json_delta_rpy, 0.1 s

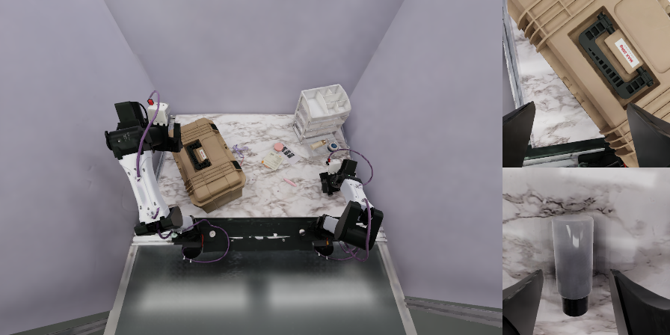R 225 -387 33, 47 -3 -88, 13 -99 11, 62. L 269 339 371, 70 -12 -71, -17 -99 0, 86. Camera -173 42 953, 49 -2 -87, -2 -100 1

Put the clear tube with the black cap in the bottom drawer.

{"right": {"position": {"x": -2.4, "y": 0.8, "z": -4.2}, "rotation": {"roll": 0.2, "pitch": 0.6, "yaw": 0.0}, "grip": 0.72}, "left": {"grip": 1.00}}
